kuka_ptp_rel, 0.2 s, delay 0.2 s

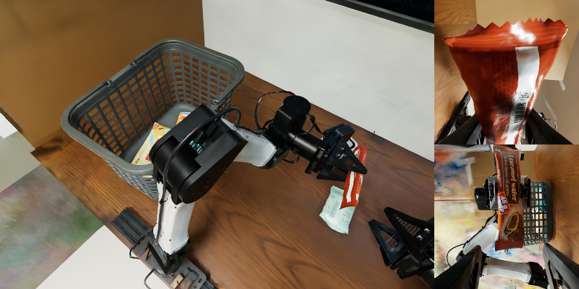R joints 3 78 28 50 -69 92, 294 -72 249, 31 95 -1, -2 -1 -100, 57. L joints -12 105 57 49 79 -92, 360 8 248, -2 -100 -1, 4 -1 100, 33. Camera -38 61 727, 46 37 -80, 63 -78 0

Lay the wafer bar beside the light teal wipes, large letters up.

R: PTP_REL {A1 4.21, A2 3.62, A3 2.37, A4 2.17, A5 4.82, A6 0.58}
R: GRIP(56.1)
L: GRIP(30.0)
